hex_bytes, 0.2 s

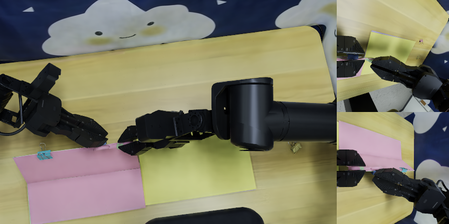R -102 894 124, -70 70 -11, -16 0 99, 9. L -163 896 138, 75 60 -27, 13 -53 -84, 14. Camera 1018, 0 98 22, 100 0 0

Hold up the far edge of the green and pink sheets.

800800800800800800FFF7D6800829800800800FFF
